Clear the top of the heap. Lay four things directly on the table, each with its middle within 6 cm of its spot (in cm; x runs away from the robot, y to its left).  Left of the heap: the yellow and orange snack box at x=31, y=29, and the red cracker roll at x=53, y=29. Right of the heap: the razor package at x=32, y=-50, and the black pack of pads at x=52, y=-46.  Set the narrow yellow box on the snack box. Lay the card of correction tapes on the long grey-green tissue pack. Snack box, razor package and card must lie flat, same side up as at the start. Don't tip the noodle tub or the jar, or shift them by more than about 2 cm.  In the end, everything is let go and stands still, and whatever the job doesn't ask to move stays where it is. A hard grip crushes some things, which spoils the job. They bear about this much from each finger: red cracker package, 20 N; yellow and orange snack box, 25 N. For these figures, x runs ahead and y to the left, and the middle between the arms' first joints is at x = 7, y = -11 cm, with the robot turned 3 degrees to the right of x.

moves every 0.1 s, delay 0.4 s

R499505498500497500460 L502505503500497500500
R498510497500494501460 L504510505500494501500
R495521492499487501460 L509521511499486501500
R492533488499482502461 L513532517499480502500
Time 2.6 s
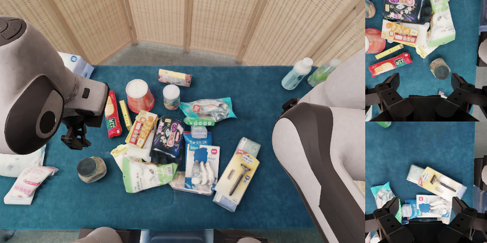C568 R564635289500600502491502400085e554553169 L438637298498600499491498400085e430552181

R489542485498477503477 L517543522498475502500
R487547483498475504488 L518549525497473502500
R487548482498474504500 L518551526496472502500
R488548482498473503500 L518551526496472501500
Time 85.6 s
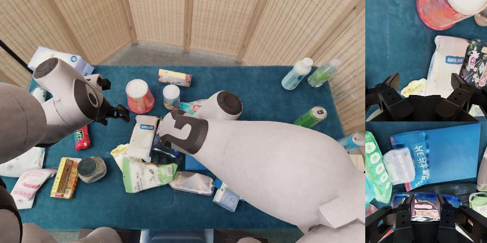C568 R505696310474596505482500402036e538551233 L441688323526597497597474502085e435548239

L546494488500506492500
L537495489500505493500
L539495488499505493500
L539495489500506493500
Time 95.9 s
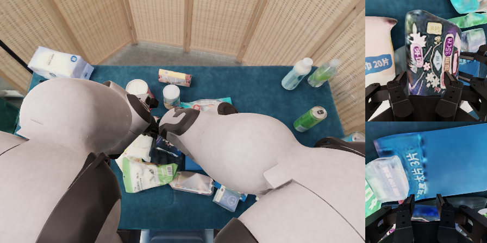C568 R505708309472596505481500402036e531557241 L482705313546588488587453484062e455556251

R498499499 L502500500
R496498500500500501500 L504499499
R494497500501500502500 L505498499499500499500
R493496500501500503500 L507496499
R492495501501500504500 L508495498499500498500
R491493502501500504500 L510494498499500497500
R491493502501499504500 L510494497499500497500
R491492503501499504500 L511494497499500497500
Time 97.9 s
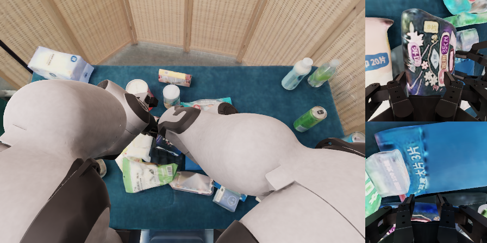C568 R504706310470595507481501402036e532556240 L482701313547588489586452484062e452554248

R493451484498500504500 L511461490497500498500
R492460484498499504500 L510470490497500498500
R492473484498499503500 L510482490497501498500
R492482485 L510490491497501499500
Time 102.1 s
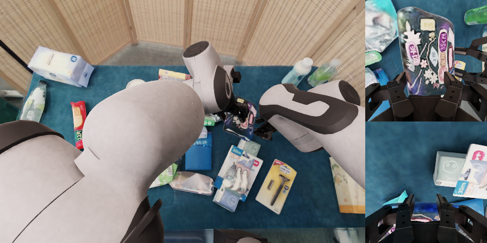C568 R568682316472595513463502407036e562546223 L547677321546586480581450470062e468560247

R529516505497501501500 L549525508498504501500
R528520506497501501500 L549528508498504501500
R521533505498502501500 L541540507498504501500
R512542505 L532550506498504501500
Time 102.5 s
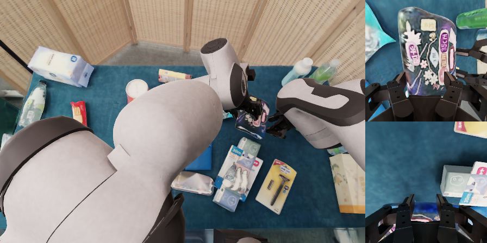C568 R579681317473595515460503408036e563547225 L559678323547586479580449468062e474565250

R503539504 L523546505498503500500
R498540504 L517545504498502500500
R496536506 L515540505
R496533507 L514535505499501497500
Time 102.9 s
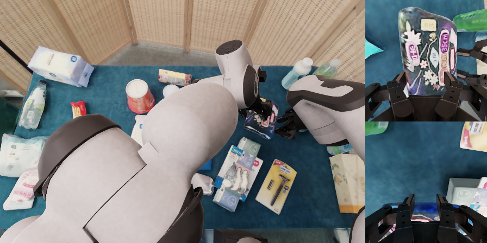C568 R588686318474595515457503410036e561549233 L568683325546586478579449466062e480572253

R497524506e500513524 L515526505500501496500
R497521506e502512520 L516523504500501496500
R498517506 L516520504500501496500
R498515505 L516519504499500496500
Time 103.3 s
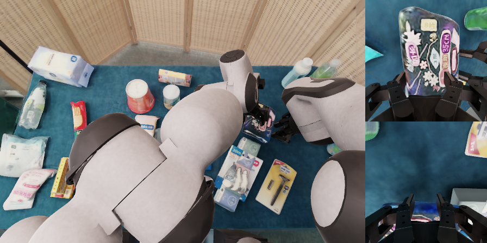C568 R589696318474596514457501410036e558553243 L569694325542587476580451465062e484578256

R498515505 L516520504499500495500
R497514505 L516519504499500495500
R497514505 L515519504500500495500
R496514505 L515519504500500496500
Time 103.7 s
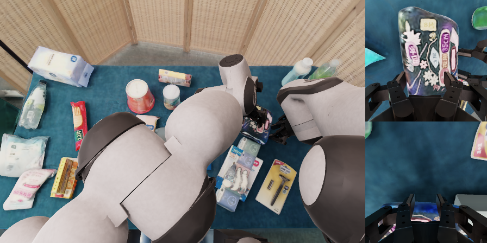C568 R589702318474596513457500410036e557556248 L569699325541588475580452465062e485581258

R496515504 L515520504500500496500
R497512504 L515517503499500496500e502517513
R497510504 L515515503499500495500
R496507504 L515512503499500495500
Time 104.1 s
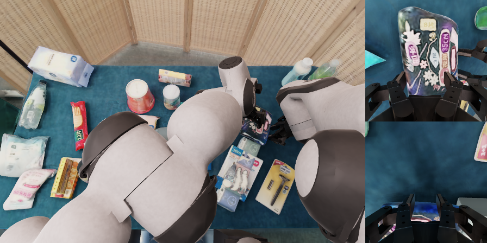C568 R589705318474596513457501410036e557558251 L569702325542588475580452464062e486583259

R495505504 L514510504499500496500
R495504504 L513509504500501497500
R495504504 L514509503500501497500
R495504504 L513509502500501497500
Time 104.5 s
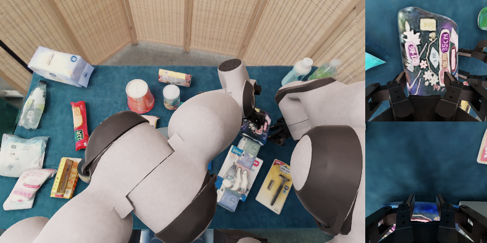C568 R590707318474596513457501410036e557559253 L570704325542587475580451465062e486584260

R494504504 L512508502
R494503504 L511507501
R493502504 L511506501
R493502504 L511505501
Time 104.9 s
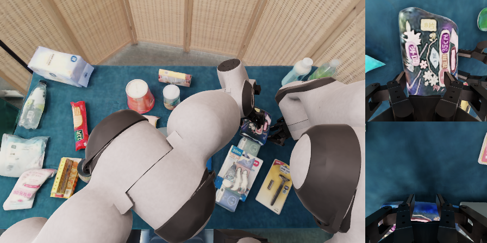C568 R590707318474596513457501410036e557559253 L570705325543587475580451465062e486585261

R493502503 L511505501
R496504502 L509507502
R499506501 L506510504
R503506500 L503510506
R506507498 L500511508
R509504497 L498509509
R512502496 L495507510
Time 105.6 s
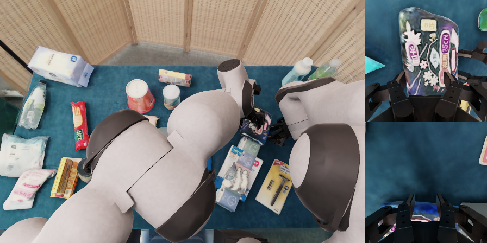C568 R590708318474596513457501410036e557560253 L570705326543587475579451465062e486585261

R512499497 L494505509
R512497497 L494503508
R510495497 L495501506
R509492497 L495498504
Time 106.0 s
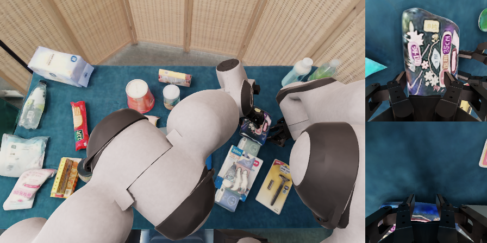C568 R591708318474596513458501409036e558560254 L570706326543587475579450464062e486586262

R510483496 L494490504
R511475495 L492482504
R511460493 L489467504
R509447493 L486456503
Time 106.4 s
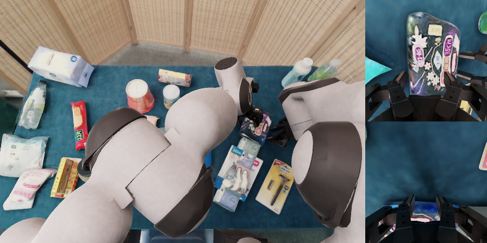C568 R592708318473595514457501410036e558560254 L569705328544586476579450464062e485585262

R506438492 L483449502
R503434489 L479446501
R500439486500502502500 L478452499498499503500
R498446484500502503500 L478459497498499503500
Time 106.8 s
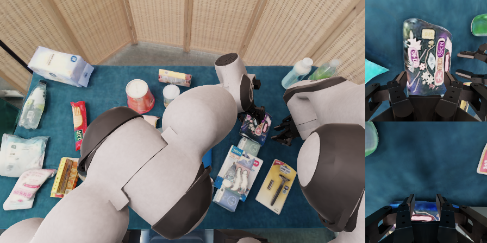C568 R596704318474596513459501409036e559558251 L570699330546586476578448464062e484583262

R496461484500502503500 L480473496498499504500
R496473484 L482485495498499504500
R496486485 L484497496498499504500
R497494486 L485504496498499504500
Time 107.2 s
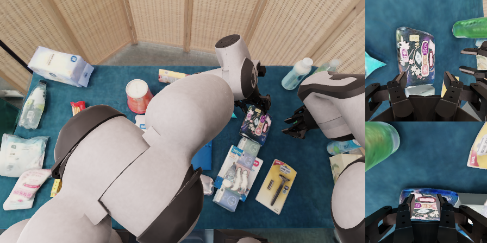C568 R599687319475596513459501409036e562551238 L569682332547585476576447463062e479576259

R497498487 L486507496498499504500
R498499488 L486507497498499504500
R499498488 L487506497498499504500
R499498489 L488506498498499504500
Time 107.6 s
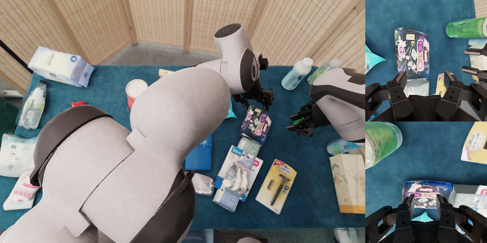C568 R598678318473595515458502409036e565548229 L568675332548585476576447463062e477572257

R499497490 L489504498499500503500
R498496493 L493502498
R498497496 L496500498
R498498499 L499499498
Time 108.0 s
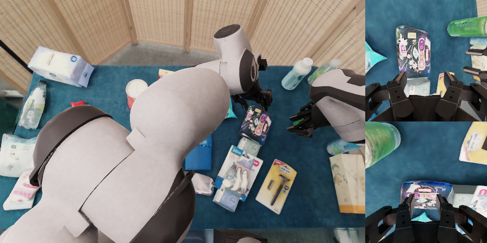C568 R598679317473595513458501409036e565548229 L566676331547585476577447464062e477572257

hold
hold
R501501502
R502501501
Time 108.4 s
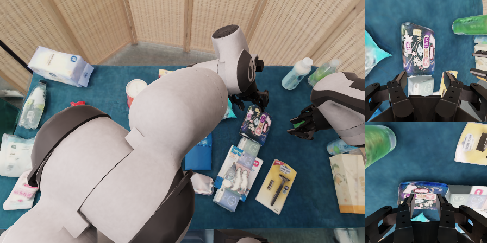C568 R598678315472595513457500410036e565547226 L564677331545586475578449465062e476572257

R502501501
R502501501
R502501501
R502501501
R502501501
R502501501
R502501501
R502501501
R502501501
R502501501
R502501501
R502501501
R502501501
R502502501
R502502501
R502502501
R501502500
R501502500
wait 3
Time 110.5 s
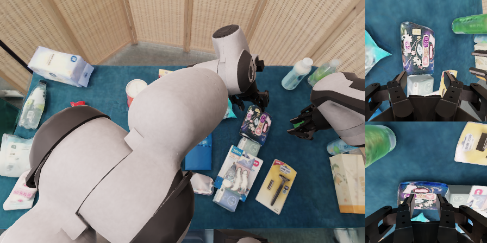C568 R598678315473595513457500410036e565547226 L564677330545586475578449464062e476571256

done
